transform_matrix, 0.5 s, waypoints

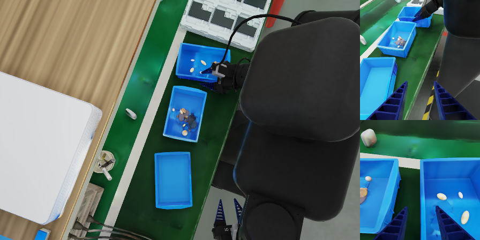R 227 -178 61, 82 17 -54, 20 -98 0, 44. L 16 214 201, 36 -79 -49, -92 -39 -5, 44. Camera 204 133 1077, 5 -13 -99, -94 -34 0
right matrix: 0.529 0.202 0.824 0.227 0.113 -0.979 0.168 -0.178 0.841 0.004 -0.541 0.061; gripper: 0.044
left matrix: 0.147 -0.920 0.364 0.016 -0.469 -0.389 -0.793 0.214 0.871 -0.054 -0.489 0.201; gripper: 0.044

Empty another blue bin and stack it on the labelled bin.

right matrix: 0.529 0.193 0.827 0.230 0.107 -0.981 0.161 -0.179 0.842 0.003 -0.539 0.049; gripper: 0.000
left matrix: 0.148 -0.920 0.364 0.016 -0.469 -0.389 -0.793 0.215 0.871 -0.053 -0.489 0.201
